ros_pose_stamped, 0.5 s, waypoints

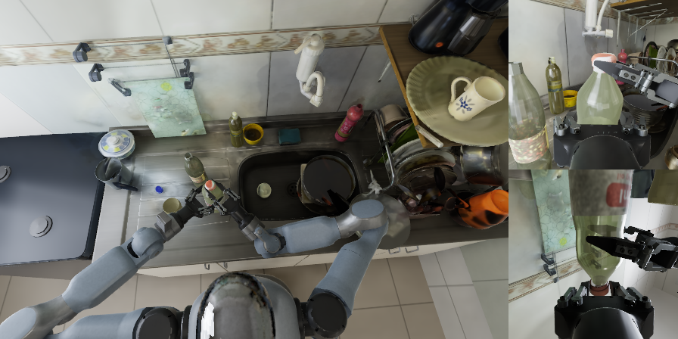R 423 102 415, 67 65 35, -70 72 0, 35. L 434 95 322, 65 -71 -25, -74 -67 -2, 74. Camera 70 -37 1266, 43 -2 -90, -7 -100 -1
right_pose: {position: {x: 0.4230, y: 0.1018, z: 0.4151}, orientation: {x: -0.215, y: 0.528, z: 0.310, w: 0.761}}
right_gripper: {position: 0.0351}
left_pose: {position: {x: 0.4336, y: 0.0953, z: 0.3221}, orientation: {x: 0.722, y: -0.324, z: 0.562, w: 0.242}}
left_gripper: {position: 0.0739}

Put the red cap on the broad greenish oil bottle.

right_pose: {position: {x: 0.4204, y: 0.1035, z: 0.4119}, orientation: {x: -0.219, y: 0.530, z: 0.312, w: 0.757}}
right_gripper: {position: 0.0221}
left_pose: {position: {x: 0.4296, y: 0.0974, z: 0.3230}, orientation: {x: 0.758, y: -0.226, z: 0.588, w: 0.172}}
left_gripper: {position: 0.0568}
